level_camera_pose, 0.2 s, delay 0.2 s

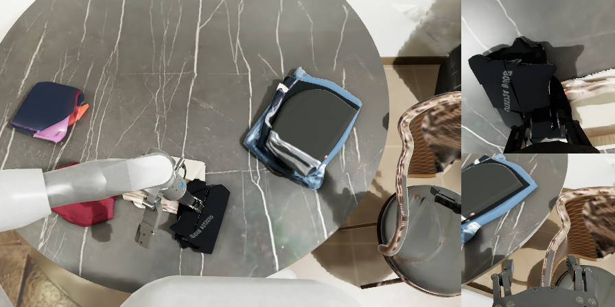R 478 692 208, -25 60 76, 95 1 30, 72. L -101 830 200, 16 99 -1, -87 14 48, 36. Camera 880, 0 93 38, 100 0 0
R620673302475560576595501530072 L475707300516599499413514548036

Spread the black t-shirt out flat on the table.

L474709300516599499413514548020
